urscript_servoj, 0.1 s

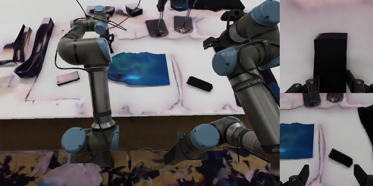R joints -72 -54 -112 -78 84 16, 375 -363 416, 47 2 -89, 0 -100 -2, 87. L joints -85 -143 -58 -71 90 -16, 806 245 18, -1 0 -100, 36 -93 0, 53. Camera -178 19 970, 49 -3 -87, -3 -100 2
servoj([-1.2614, -0.9507, -1.9477, -1.3609, 1.4667, 0.2798]) # right
rq_move(1) # right
servoj([-1.4865, -2.4919, -1.0108, -1.2448, 1.5746, -0.2831]) # left
rq_move(100) # left

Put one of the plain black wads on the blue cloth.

servoj([-1.4897, -2.4134, -1.0707, -1.2626, 1.5749, -0.2778]) # left
rq_move(216) # left
